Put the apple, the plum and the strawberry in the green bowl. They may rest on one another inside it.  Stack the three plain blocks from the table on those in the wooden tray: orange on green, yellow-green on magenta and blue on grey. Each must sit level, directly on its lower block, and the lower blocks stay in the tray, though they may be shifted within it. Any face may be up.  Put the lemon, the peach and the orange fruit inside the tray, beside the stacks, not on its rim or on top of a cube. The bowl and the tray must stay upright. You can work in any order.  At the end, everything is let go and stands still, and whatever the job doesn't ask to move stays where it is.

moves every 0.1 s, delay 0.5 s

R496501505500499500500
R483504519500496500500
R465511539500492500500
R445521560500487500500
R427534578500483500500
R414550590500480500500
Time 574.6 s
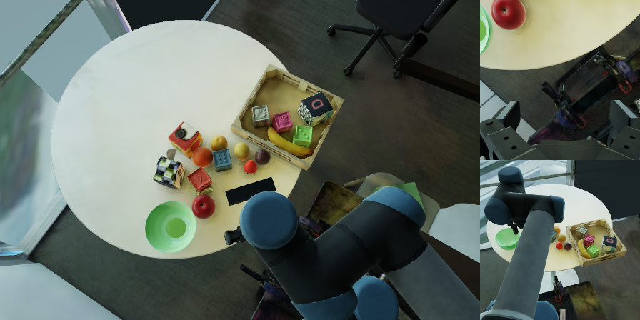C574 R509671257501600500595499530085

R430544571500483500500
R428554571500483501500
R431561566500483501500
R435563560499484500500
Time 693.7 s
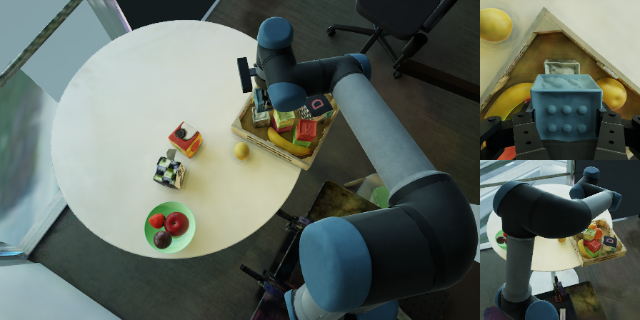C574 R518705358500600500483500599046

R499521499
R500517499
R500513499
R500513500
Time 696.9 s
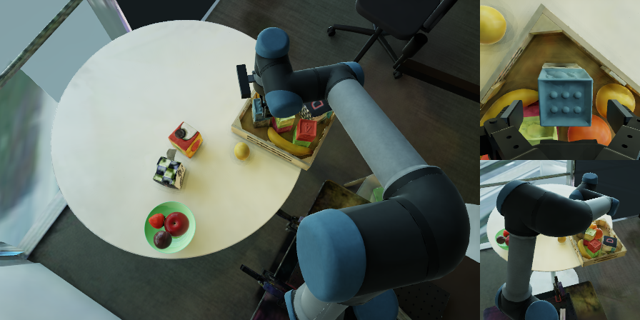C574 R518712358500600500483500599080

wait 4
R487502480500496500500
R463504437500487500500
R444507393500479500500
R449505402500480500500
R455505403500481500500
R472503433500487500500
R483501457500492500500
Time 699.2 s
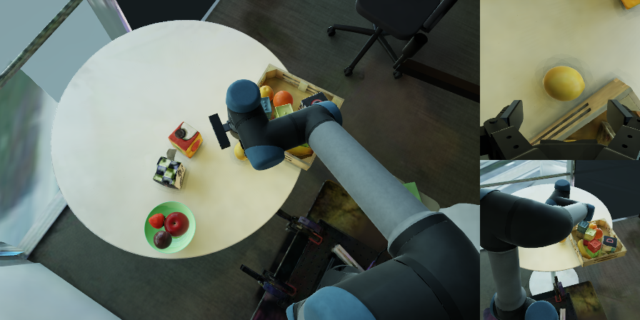C574 R501714326500600500462501592080

R500512501
R500518501
R500523500
R500526500
R500527500
R500528500
R500528500
R501528500
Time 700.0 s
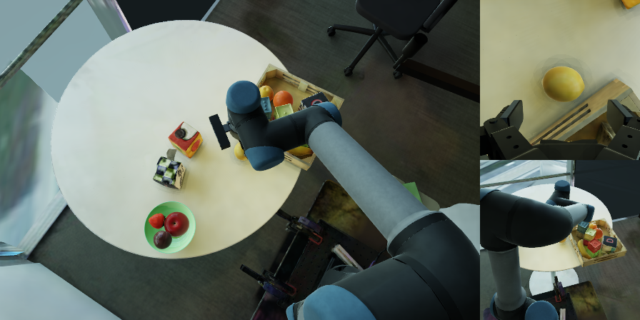C574 R501715326500600500462500592080

R501528500
R501528500
R500529500
R500529500
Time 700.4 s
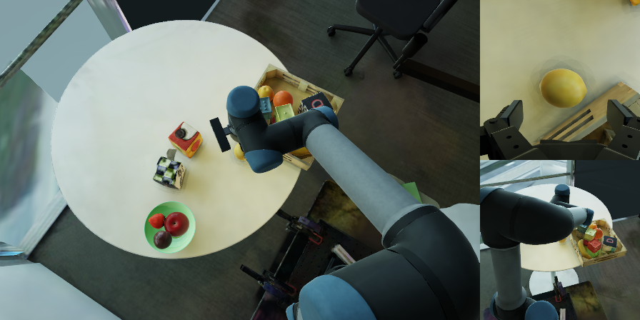C574 R501721326500600500462500592080

R500529499
R500529499
R501528499
R501525499
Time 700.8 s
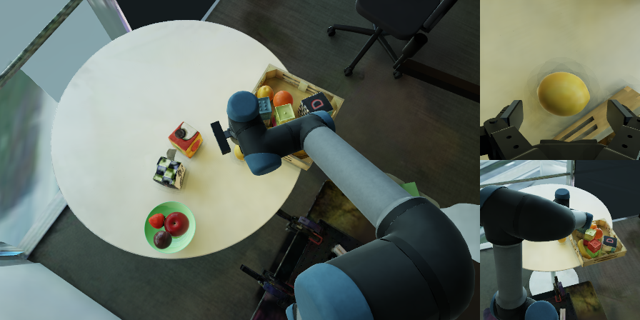C574 R501727326500600500462500592080

R500523499
R500517499
R500512500
R500508500
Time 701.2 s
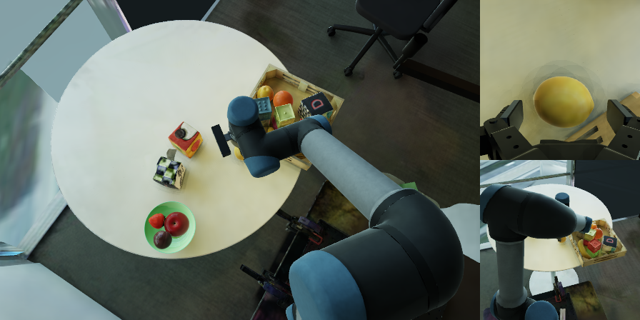C574 R501733326500600500462500592080

R500506499
R501503499
R501500499
R501500499500500500460
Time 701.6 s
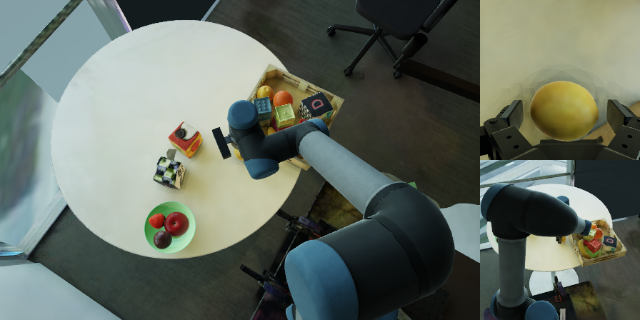C574 R501738326500600500462500592080

R500500499500500500460
R500500500500500500460
R500499500500500500460
R500499500500500500460
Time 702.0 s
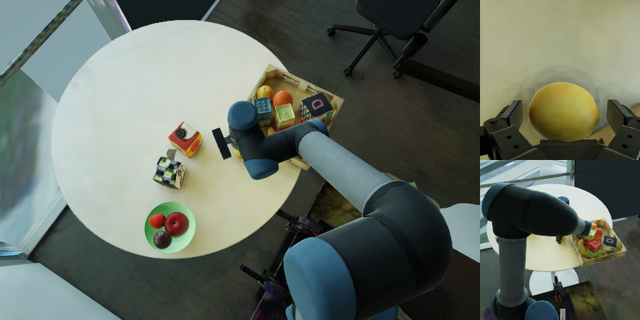C574 R501738326500600500462500592080

R500499500500500500460
R500499500500500500460
R500498500500500500460
hold
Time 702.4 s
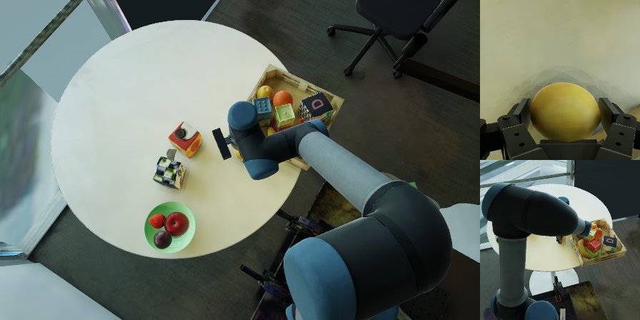C574 R501739326500600500462500592061

hold
hold
hold
R500493501
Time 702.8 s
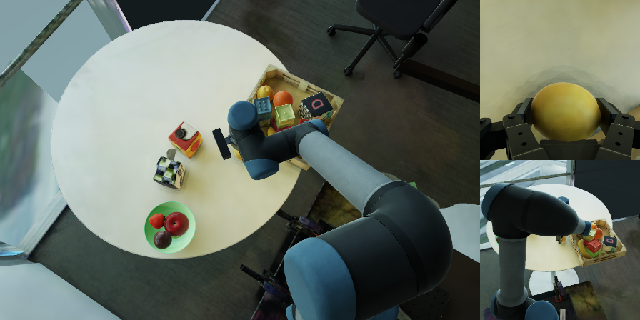C574 R501739326500600500462500592058

R500487501
R500482501
R500479501
R500477501
R500476501
R500475501
R500475501
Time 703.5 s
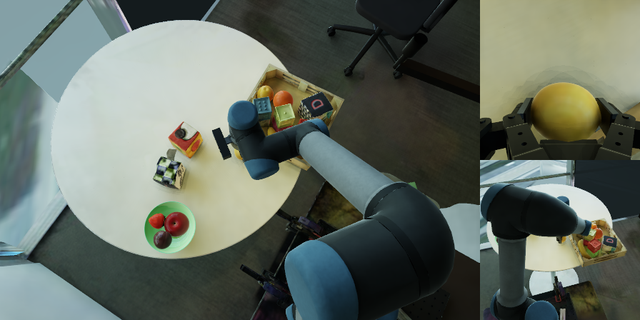C574 R501737326500600500462501592057

R500475501
R500475501
R500475501
R500475501
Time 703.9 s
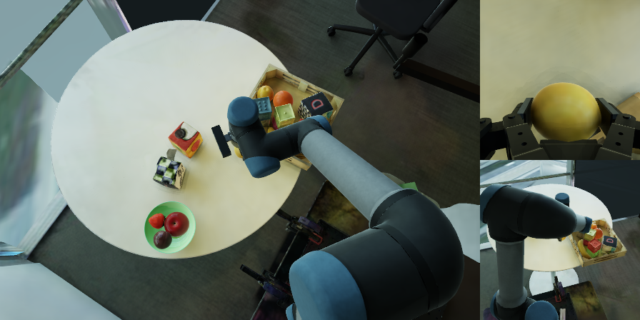C574 R501732326500600500462501592057

R500475501
R500475501
R500475501
R500475501
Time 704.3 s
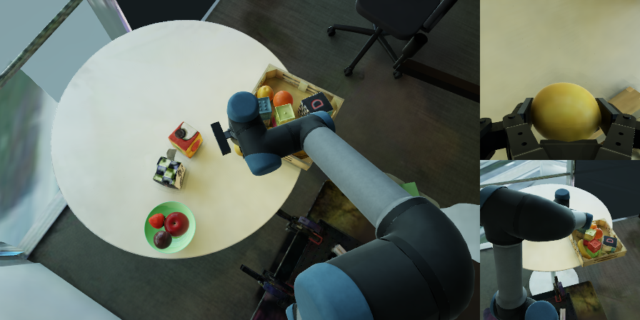C574 R501726326500600500462501592057

R500475501
R500475501
R500475501
R500475501
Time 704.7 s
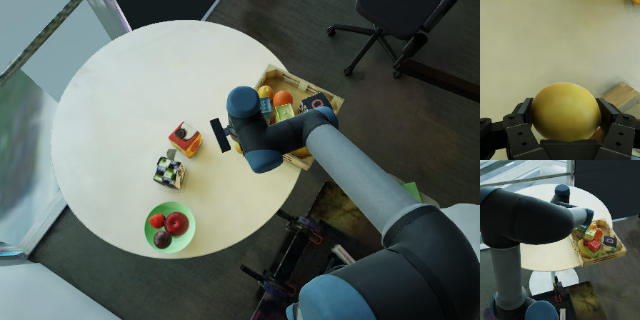C574 R501720326500600500462501592057

R500478501
R500484501
R500490501
R500494501
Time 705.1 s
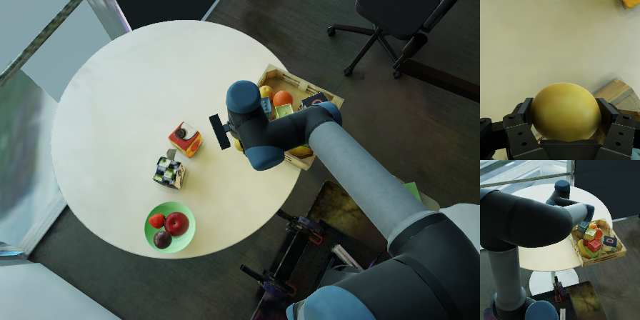C574 R501714326500600500462501592057

R500497501
hold
hold
hold
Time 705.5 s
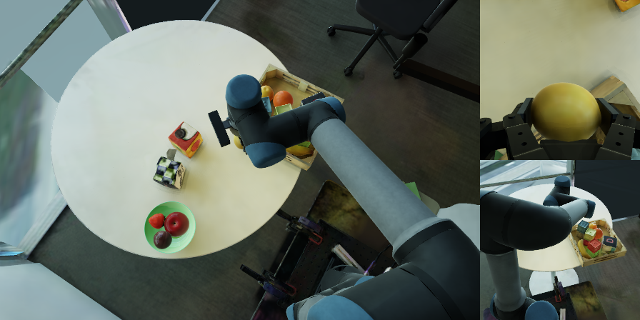C574 R501709326500600500462500592057

hold
hold
R501501504
R503500513500497500490
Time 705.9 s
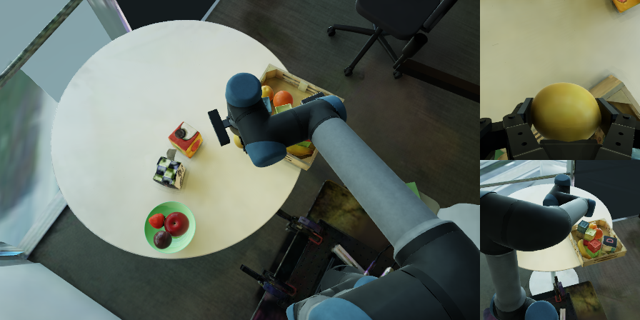C574 R501707326500600500462500592057

R507499529500493500490
R513498546500488500490
R520498564500483500490
R528498579499478500490
R536499590499475500490
R544501598499473500490
R551503601499471500490
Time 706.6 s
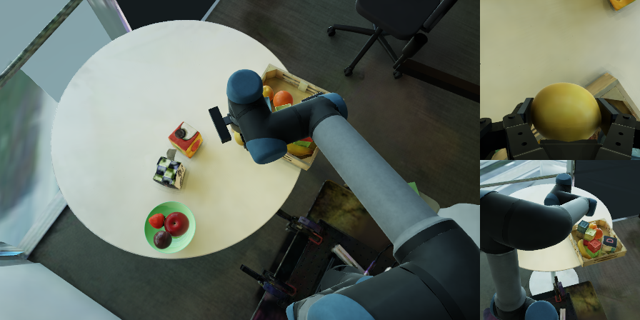C574 R502707329500600500460500591057

R556505600499471500490
R559507594499472500490
R560509586499474500490
R556510574499476500490
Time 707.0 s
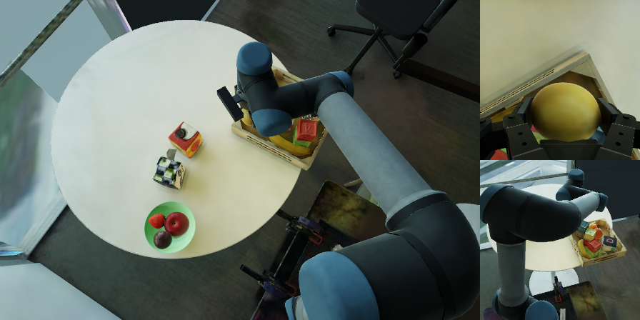C574 R508705347500600501445500583057

R549510560499480500490
R537509544499485500490
R524508528499491500490
R514506516499495500490
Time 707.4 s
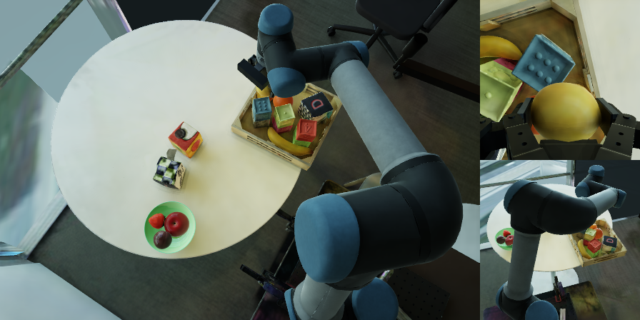C574 R521705371500600501427500568057

R507506507
R503505503
R501505501
R500505500
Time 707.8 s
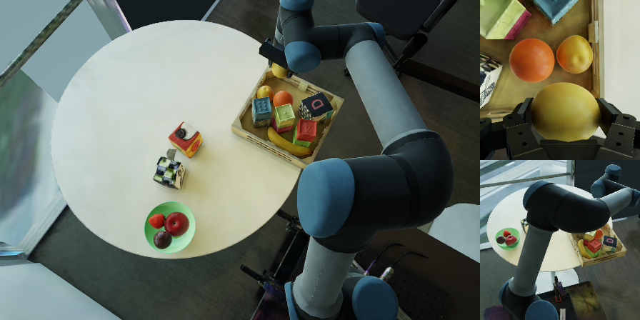C574 R533706386500600501416500554057

R500505500
R500504499
R500502499
R500501500
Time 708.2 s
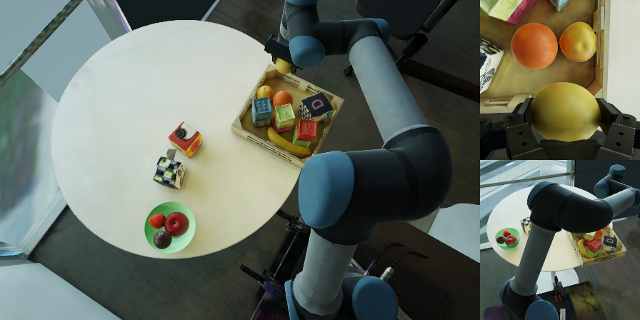C574 R536707389500600501414500552057

hold
hold
hold
hold
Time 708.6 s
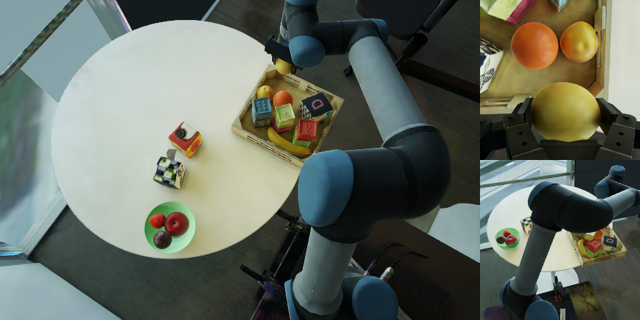C574 R536708389500600500414500551057

R500505500
R500511500
R500517500
R500522499
R500524499
R500525499
R500526499
R500526499
R500526499
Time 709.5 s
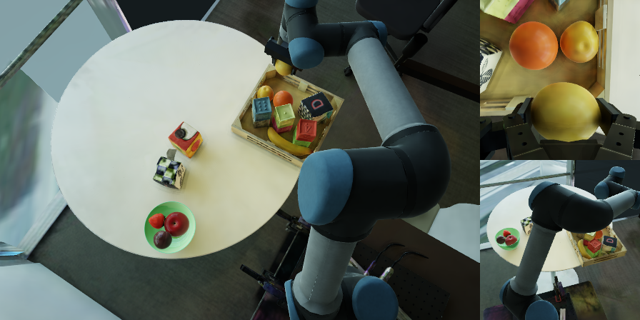C574 R536710389500600500414500551057

R500526499
R500526500
R500526500
R500527500
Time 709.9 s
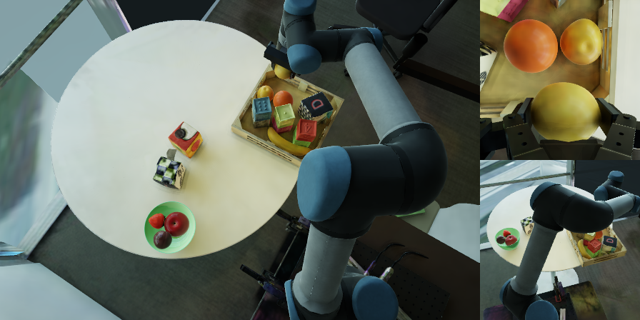C574 R536715389500600500414500551057

R500527499
R500527499
R500526499
R500525499
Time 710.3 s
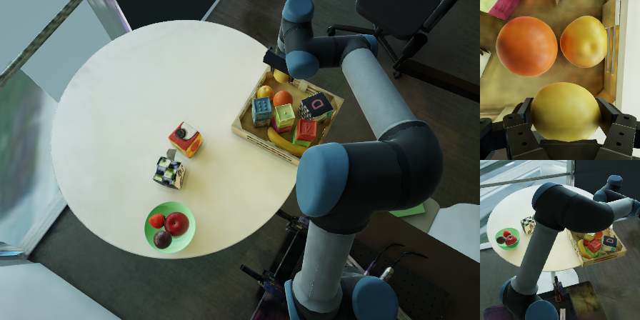C574 R536721389500600500414500551057

R500524499
R500522499
R500521499
R500516499
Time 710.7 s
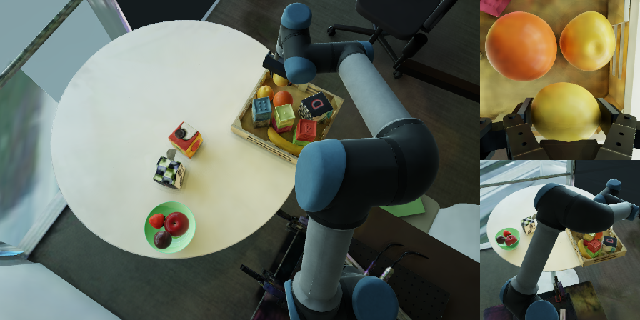C574 R536728389500600500414500551057

R500511499
R500507499500500500514
R500504499500500500513
R500502499500500500513
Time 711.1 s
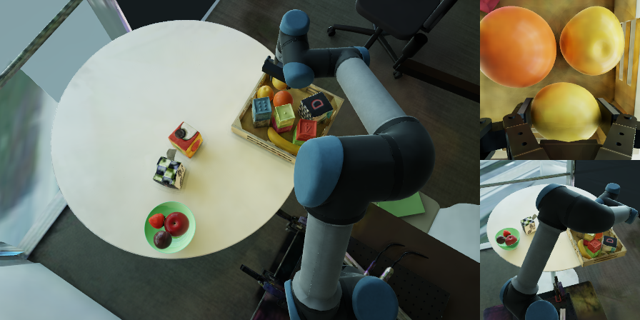C574 R536733389500600500414500551057

R500500499500500500513
R500493500500500500508
R500487500
R500481500
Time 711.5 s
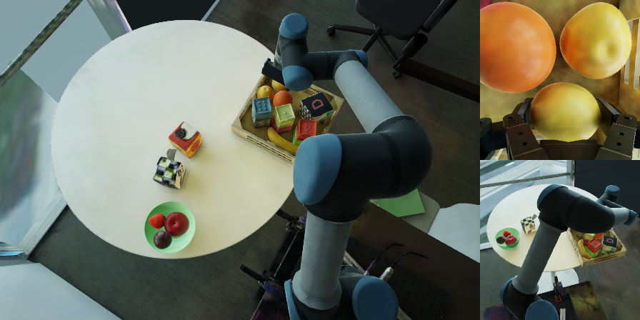C574 R536736389500600500414500551057

R499475501
R499473502
R499470502501500500515
R499469503501500500515
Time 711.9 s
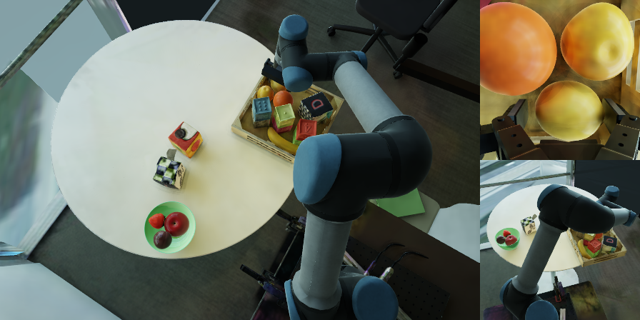C574 R536737389500600500414500551070

R499474503501500500515
R499479503501500500514
R499484502
R499487502
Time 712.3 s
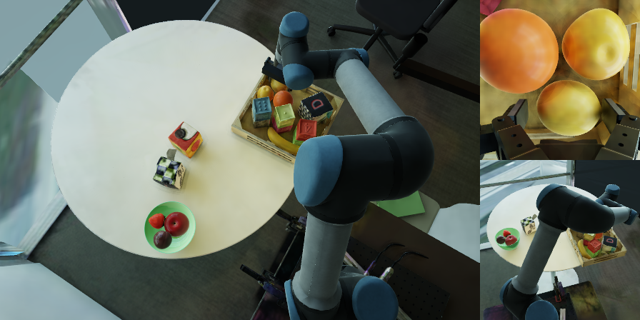C574 R536734389500600499414501551070

R499489502
R500490502
R500491502
R500493502
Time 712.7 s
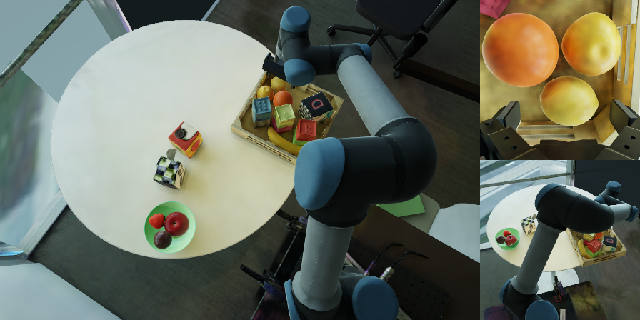C574 R536729389500600498414501551085

R500496501
hold
hold
hold
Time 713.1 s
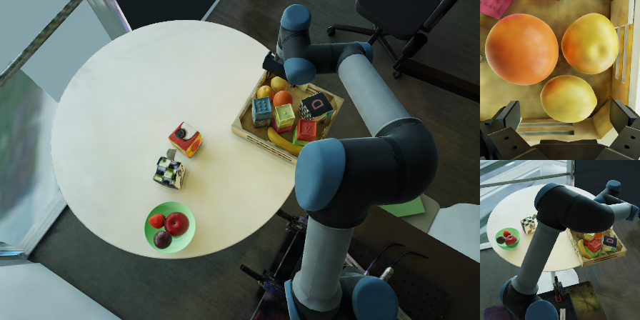C574 R536728389500600499414501551085

R500502500
R500502500
R500502500
R500502500
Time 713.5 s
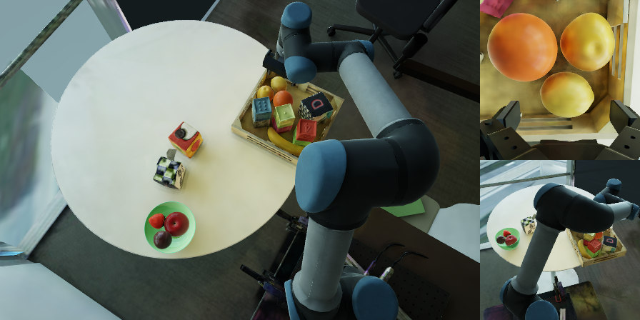C574 R536726389500600500414500551085

R500502500
R500502500
R500502500
R500478501
R500434501
R500411499
R500419499
R500439498
R500463498
R500479499
R500489499
R500497500
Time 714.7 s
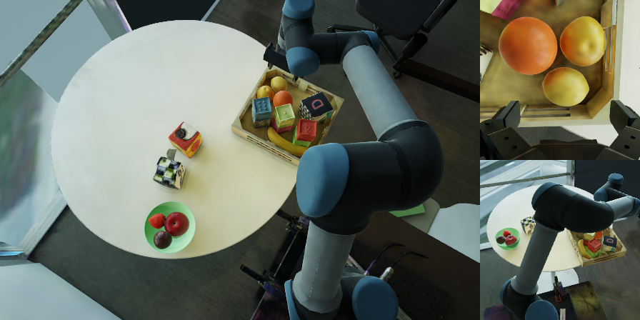C574 R536716390500600499414501551085

R500503500
R500506501
R499507501
R500507500
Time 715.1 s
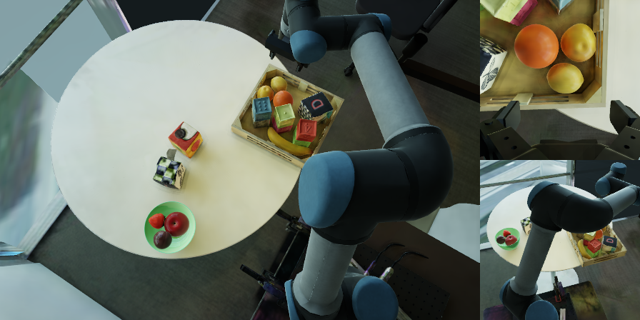C574 R536703389500600499414501551085

R500506500
R500506499
R500505499
R500504499
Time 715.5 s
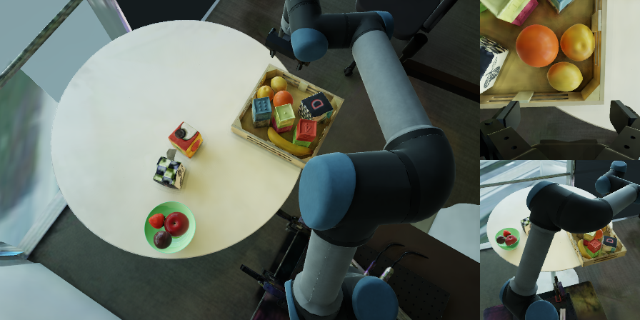C574 R536702389500600500414500551085

R500502499
hold
hold
hold
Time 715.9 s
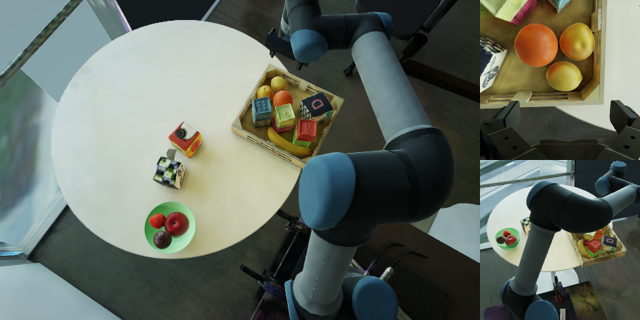C574 R536703389500600500414500551085

hold
hold
hold
hold
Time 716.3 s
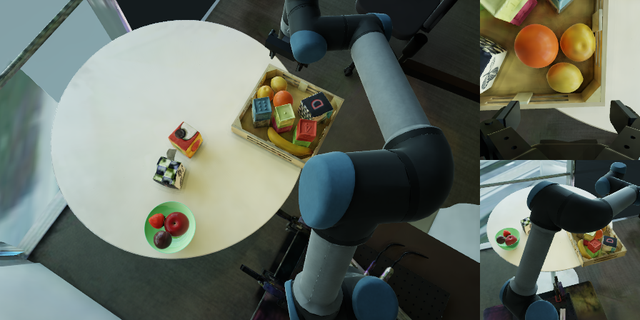C574 R536704389500600500414500551085

hold
hold
hold
hold
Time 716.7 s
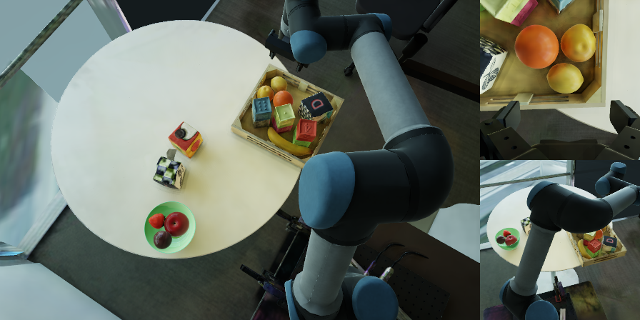C574 R536704389500600499414501551085

hold
hold
hold
hold
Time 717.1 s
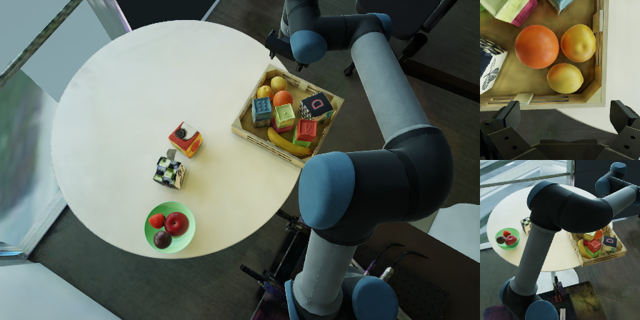C574 R536704389500600499414501551085

done
